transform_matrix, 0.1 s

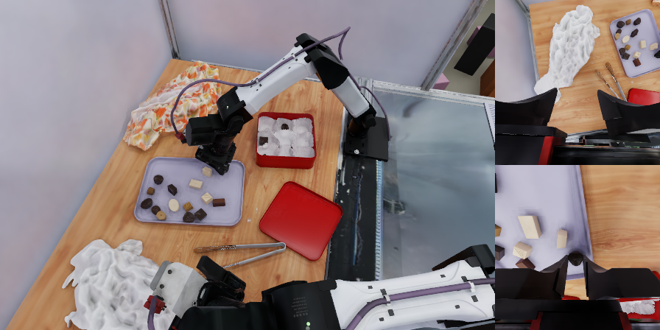R 400 -59 24, 34 0 -94, -3 -100 -1, 30. L 301 367 232, 75 -12 -64, -16 -99 0, 86. Camera 192 428 817, 14 -54 -83, -97 -24 -1
right matrix: 0.939 -0.034 0.343 0.400 -0.035 -0.999 -0.003 -0.059 0.343 -0.009 -0.939 0.024; gripper: 0.030
left matrix: 0.636 -0.162 0.755 0.301 -0.103 -0.987 -0.124 0.367 0.765 0.001 -0.644 0.232; gripper: 0.086

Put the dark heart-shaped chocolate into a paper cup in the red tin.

right matrix: 0.946 -0.034 0.322 0.396 -0.031 -0.999 -0.014 -0.061 0.322 0.004 -0.947 0.038; gripper: 0.024
